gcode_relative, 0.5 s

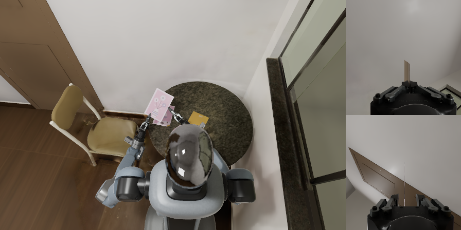R 543 81 199, 64 71 29, 54 -14 -83, 36. L 521 209 163, 69 -41 60, -59 17 79, 3. Camera -180 35 1252, 54 2 -84, 2 -100 -1

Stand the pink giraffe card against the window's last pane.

T1 G91 G1 X8.1 Y10.1 Z4.6 A0.0 B0.0 C0.0 S37.0
T2 G91 G1 X0.0 Y0.0 Z0.0 A0.0 B0.0 C0.0 S0.0
